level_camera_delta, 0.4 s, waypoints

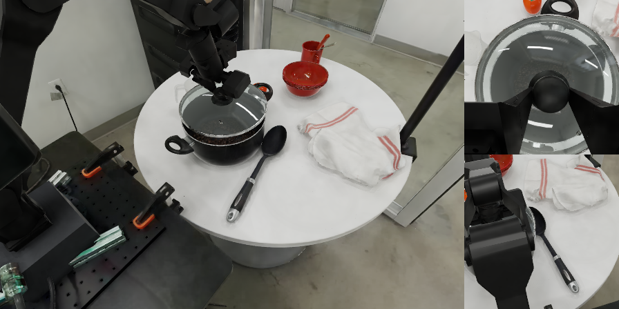R -48 419 570, 19 95 24, 79 0 -61, 40. Camera 599, -3 76 64, 100 4 0

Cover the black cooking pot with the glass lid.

R498512498500499500460
